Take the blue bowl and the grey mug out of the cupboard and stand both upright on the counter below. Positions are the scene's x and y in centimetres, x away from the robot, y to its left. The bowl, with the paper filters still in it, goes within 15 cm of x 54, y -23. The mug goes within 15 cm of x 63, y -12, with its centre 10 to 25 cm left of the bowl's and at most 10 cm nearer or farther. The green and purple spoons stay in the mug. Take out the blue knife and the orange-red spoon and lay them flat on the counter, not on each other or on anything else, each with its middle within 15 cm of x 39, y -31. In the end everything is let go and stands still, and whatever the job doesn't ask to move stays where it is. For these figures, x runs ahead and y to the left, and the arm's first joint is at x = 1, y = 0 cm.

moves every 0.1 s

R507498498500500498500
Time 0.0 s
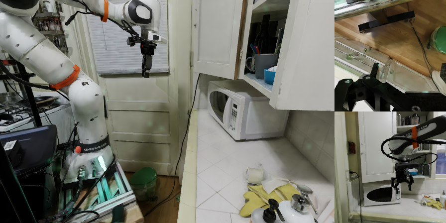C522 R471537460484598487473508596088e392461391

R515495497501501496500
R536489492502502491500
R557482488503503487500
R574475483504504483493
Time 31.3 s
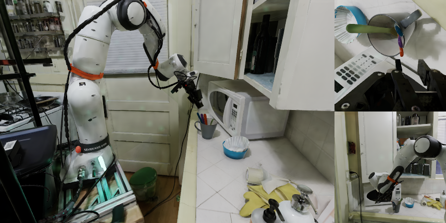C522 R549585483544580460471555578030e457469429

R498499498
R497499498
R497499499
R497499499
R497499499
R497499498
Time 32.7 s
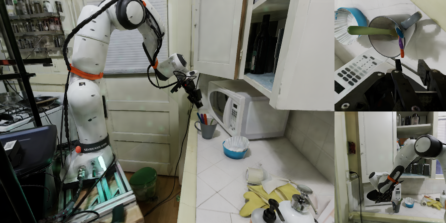C522 R548585482544581460471555579030e457468429

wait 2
R504506497502497498500
R508511493504495496500
R511516490505493495494
R515518487505493494494
R514518489505495494500
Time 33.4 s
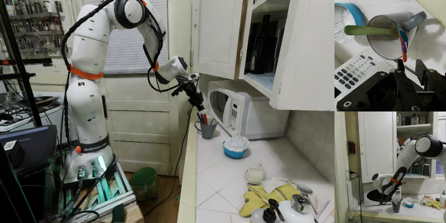C522 R551589479547581465468553579024e457468427

R513517492504497495500
R512516496503498496500
R513516499502498497500
R513518501502499497500
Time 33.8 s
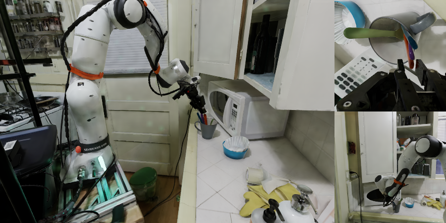C522 R553592476549581467468552579024e458468426

R514520501502499498500
R513518503502499498500
R512514505502499498500
R511510507502499497500
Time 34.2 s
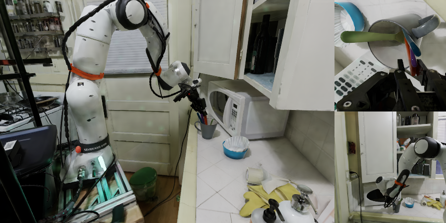C522 R554595474549581467468552579024e460469426

R510507509502499497500
R510506509502499497500
R508506507
R506505505
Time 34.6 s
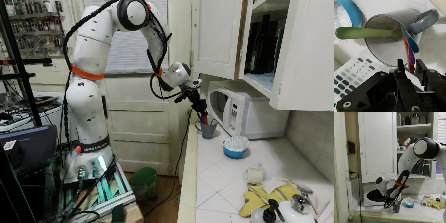C522 R556596475551580468468552579024e461470427

R504504503
R502501502
hold
R499498501
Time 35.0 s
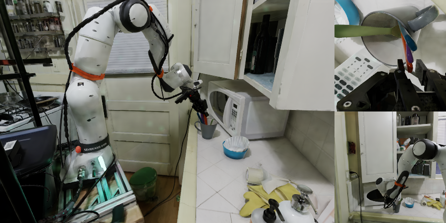C522 R557597476551580469468551580024e462471427

R498498500
R498498499
R498498498
R499498498
R499498498
R498498498
R498498498
R498498498
R498498498
R498498498
R498499498
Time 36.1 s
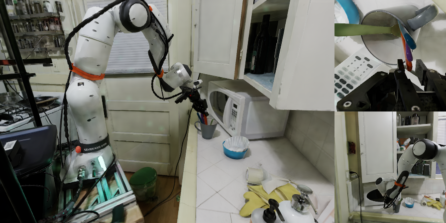C522 R557597477551580469468551580024e462471428

R498499498
R498500498
R498500499
hold
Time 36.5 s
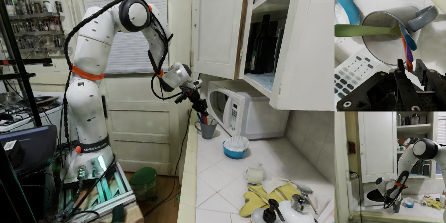C522 R556597476551580469468552580024e462471427

hold
hold
hold
R500500500500500500477
R500500500500500500477
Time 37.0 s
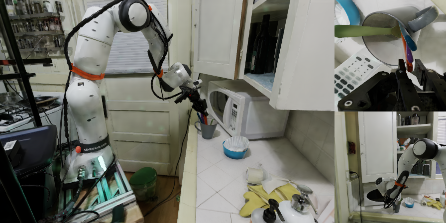C522 R556597476551580469468552580016e462471427

R500500500500500500480
R500500500500500500489
R500500500500500500494
R500500500500500500494
R500493505500500500494
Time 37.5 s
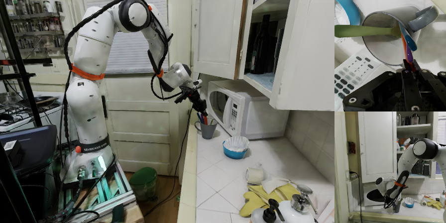C522 R556597476551580469468552580007e461471427

R499485509
R499476515
R498469519
R499457525
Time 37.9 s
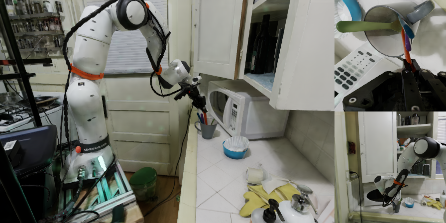C522 R556591479552580469469551580007e459469427

R499448529
R499441532
R499438534
R499441533
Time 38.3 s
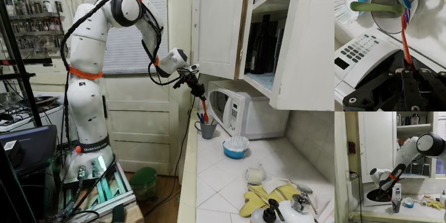C522 R555573488553579469470552580007e453466427

R499446531
R500462524
R502475517
R503490510499500503494
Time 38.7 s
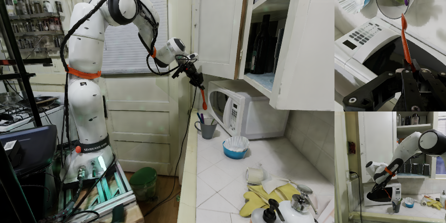C522 R554560495553579469470552580007e450465427

R503498506499500503494
R503502504499500503494
R503503505500499503494
R503503505500499503494
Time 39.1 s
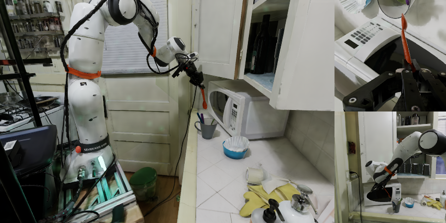C522 R554560495553579468470552580007e450465427

R503503505500499503494
R504503505
R504503504
R503503503
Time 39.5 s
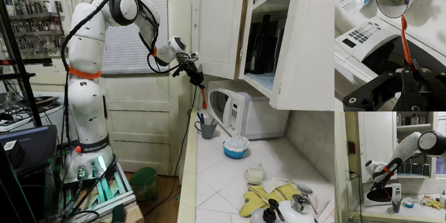C522 R554560496552580469468552579007e451465428

R502502501
hold
hold
hold
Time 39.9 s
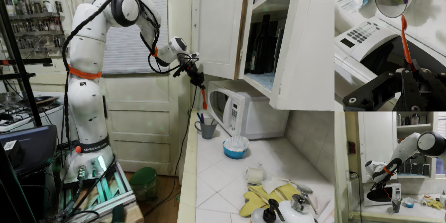C522 R555561496551580469468551579007e452466428

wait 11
R497497489497498501494
R495495478494495503494
R491497456487489506494
R487499438482484509494
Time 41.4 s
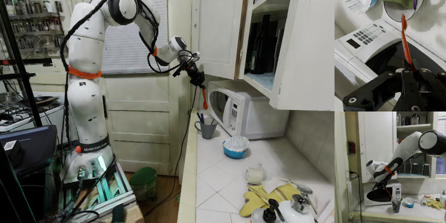C522 R554560490550579466461556573007e450464426

R483510423478480511494
R480520415475477513494
R480530413475475513494
R482535415475473512494
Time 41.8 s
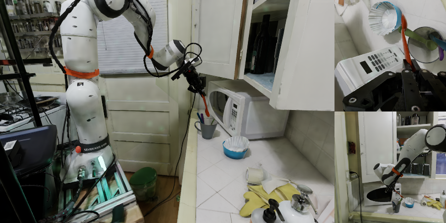C522 R549565466546576455440564548007e444460420

R484541418476473512494
R486544420476473512494
R488548425478474511494
R491551429479474511494
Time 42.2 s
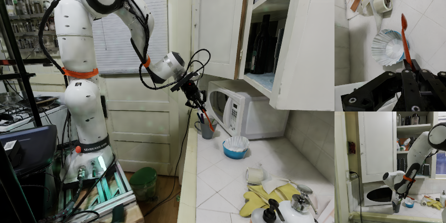C522 R546578440548570447424564515007e442459417

R494556433480476511494
R496561437481477511494
R499566442483478512494
R501570446484479512494
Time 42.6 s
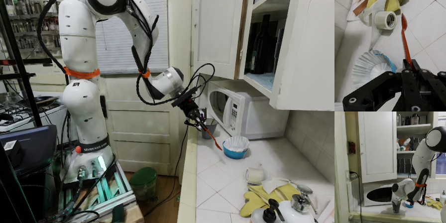C522 R544593418553562442418555485007e447461415

R502567463489484510494
R502564479493488507494
R506556500498493504494
R512550513501495502494
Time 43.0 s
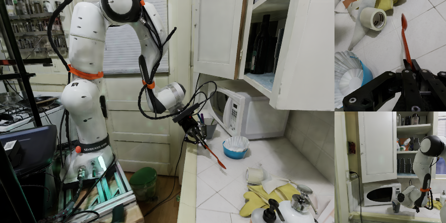C522 R542609409553561441416546471007e459466416

R517541517502497500494
R519535517502497499494
R515526514502498498494
R511518511501498498494
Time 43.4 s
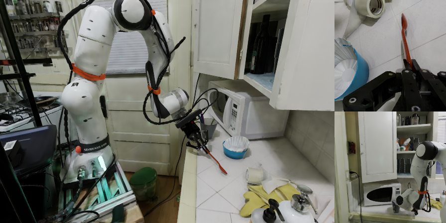C522 R545617411553562442416545471007e466471418

R508512508501498498494
R507509507501498498494
R506507507501498498494
R505507506501498498494
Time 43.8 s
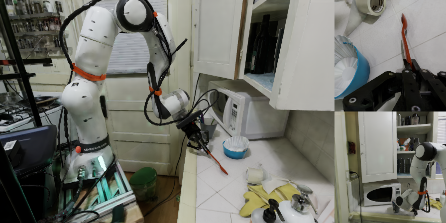C522 R546618412554561442416546470007e468472418

R504507505
R503506503
R502504501
R501503500
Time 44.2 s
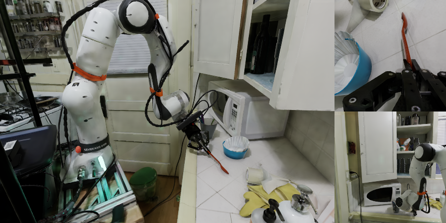C522 R547619413555561443417547469007e469473419

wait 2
R498501500
R498501500
R498501500
R498501500
R498501500
R498501500
R498501500
R498501500
R498501500
R498501500
R498501500
R498501500
R498501500
R498501500501500501525
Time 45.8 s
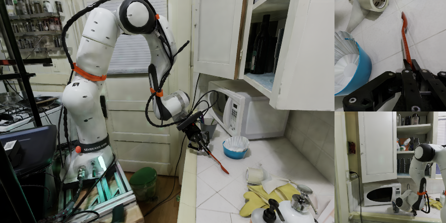C522 R547619413555561443417547469008e469474419

R498500500501500501525
R499500500501500500524
R502496498499500499514
R503484499499500498505
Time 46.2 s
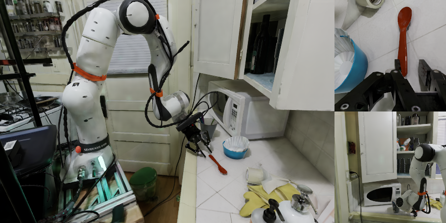C522 R546620414554563444416546470032e469473419

R504472499
R503454501
R501439503499502499500
R496428520503508497500
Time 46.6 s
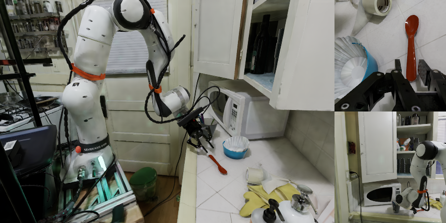C522 R548612414554562443417548473031e464470418

R492422537506514496500
R489421553508518494505
R488423560508521493505
R488430565508524492508
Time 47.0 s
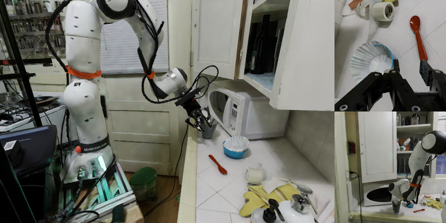C522 R546591429547565441417555495036e451463418

R488439568509526492500
R489457573510529492505
R490472578512532492500
R490493582512534492500
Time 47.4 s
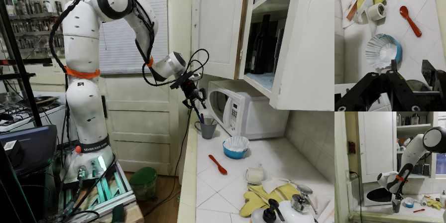C522 R543576451537570439425562525042e448463423

R491511585513535493500
R493522576511531495500
R495526567509528496500
R496521547505521498500
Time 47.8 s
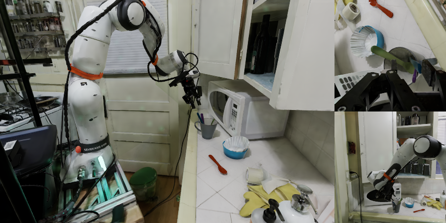C522 R541581472526576440441562552042e457470431

R497513532502515500500
R496506518500509501500
R495500510499506502500
R493497506499504502500
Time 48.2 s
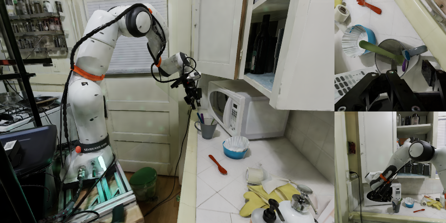C522 R542584477523577440447561559042e462474435

R492496504498503502500
R491497503498503502500
R491497503498503503500
R492498503498502502500
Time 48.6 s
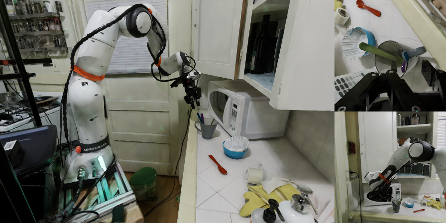C522 R541583478521577439448561559042e462474436

R495499503
R498500501
hold
hold
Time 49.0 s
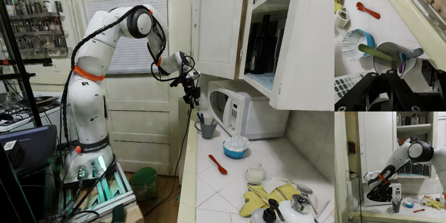C522 R540583479520576438447561559042e462475436

hold
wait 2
R502504495502503500490
R504509492504505500490
R505514489505506500486
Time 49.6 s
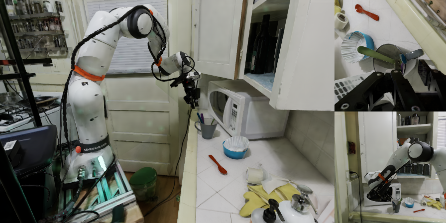C522 R540584477518577438449561561031e463475436

R507517487506506500494
R506520488505504499495
R505520489504502499500
R503520489503500499500
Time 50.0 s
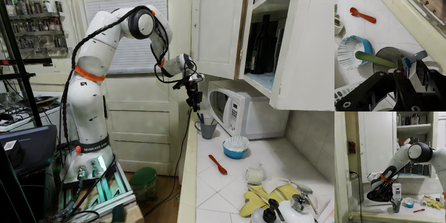C522 R542588474514579440452559566025e465476435

R502519490503499499500
R502518490
R503517489
R503512492
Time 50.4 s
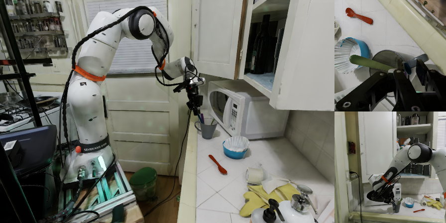C522 R542592471513579441453558567025e465476434

R503508495
R503505497501498498500
R502504498501497498500
R502503498501497498500
